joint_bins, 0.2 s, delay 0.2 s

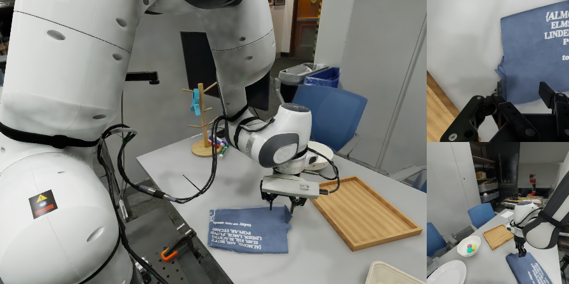R joints 7 29 -2 -134 8 163 -43, 501 34 74, -1 2 -100, -64 77 2, 59. Camera 61 -300 631, 46 74 -50, 83 -56 -7

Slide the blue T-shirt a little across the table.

128 132 127 131 127 129 127 172
